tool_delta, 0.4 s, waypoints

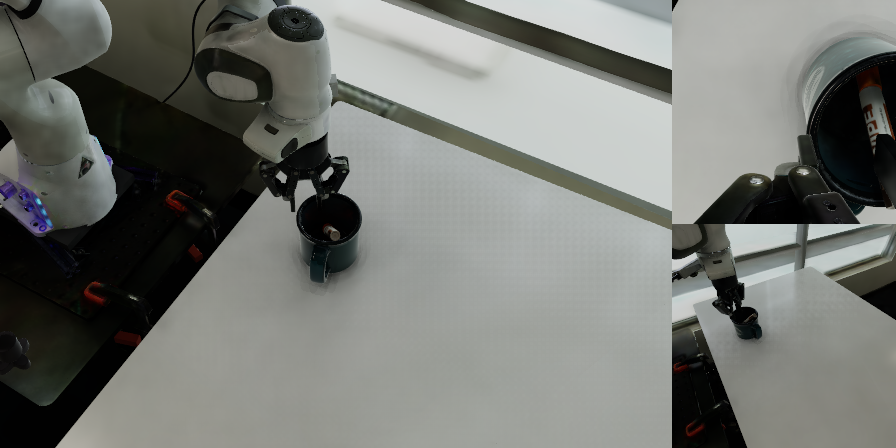R -48 1085 838, 1 100 -3, 100 0 8, 37. Camera 1214, 0 81 59, 100 0 0

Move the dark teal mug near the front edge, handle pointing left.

R497489495501502500501
